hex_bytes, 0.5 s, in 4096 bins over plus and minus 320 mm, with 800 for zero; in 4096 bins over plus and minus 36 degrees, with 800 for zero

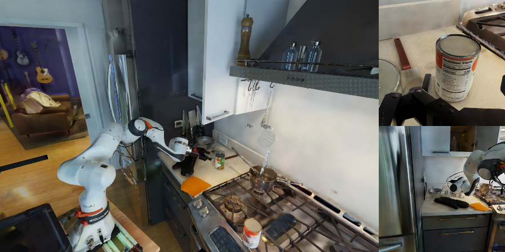R 170 760 1235, 94 34 2, 3 -1 -100, 88. Camera 867, 0 38 93, 100 0 0

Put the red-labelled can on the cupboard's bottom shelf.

8027FE7FE800800800000
